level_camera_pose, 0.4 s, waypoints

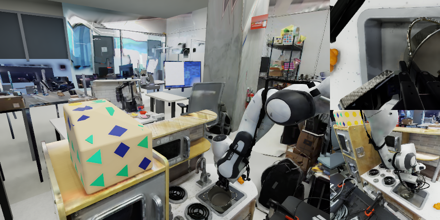R 344 697 862, 23 96 14, -77 27 -58, 7. Camera 737, 0 27 96, 100 0 0
R586674465523596514423527442007

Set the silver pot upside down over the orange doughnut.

R589663465554574540438567458000
